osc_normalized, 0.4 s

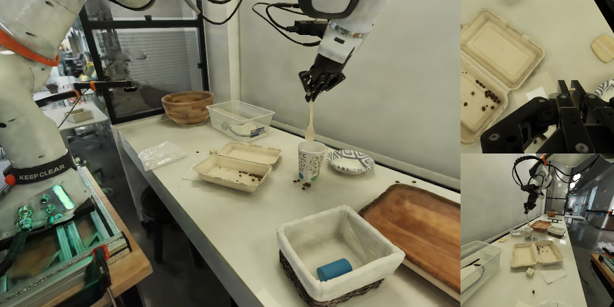R 652 -330 264, 22 48 -85, 87 -49 -5, 11. Camera 34 -681 430, 57 68 -45, 75 -66 -5

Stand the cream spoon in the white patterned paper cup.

[0.003, -0.002, -0.321, 0.000, 0.000, 0.000, 1.00]
